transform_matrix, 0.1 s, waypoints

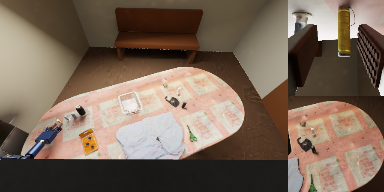R 327 -506 701, 78 1 -63, 2 -100 1, 75. L 430 667 42, 88 8 -47, -9 100 0, 35. Base. Camera 23 1 929, 61 1 -79, 0 -100 -1
right matrix: 0.626 0.019 0.779 0.327 0.017 -1.000 0.011 -0.506 0.779 0.007 -0.627 0.701; gripper: 0.075
left matrix: -0.467 -0.093 0.879 0.430 -0.042 0.996 0.083 0.667 -0.883 0.002 -0.469 0.042; gripper: 0.035
base: 0.000 0.000 0.000

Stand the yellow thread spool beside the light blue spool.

right matrix: 0.626 0.020 0.780 0.327 0.020 -1.000 0.009 -0.506 0.780 0.010 -0.626 0.701
left matrix: -0.469 -0.097 0.878 0.394 -0.044 0.995 0.087 0.664 -0.882 0.002 -0.472 0.077; gripper: 0.036
base: 0.000 0.000 0.001
